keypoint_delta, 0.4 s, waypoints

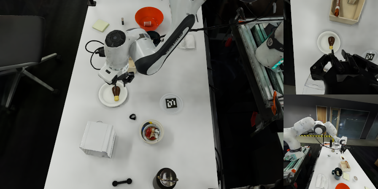R -105 890 503, -5 100 5, 99 4 14, 38. Camera 1012, 0 89 45, 100 0 0

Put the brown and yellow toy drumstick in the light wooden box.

R487546489500499489491502486
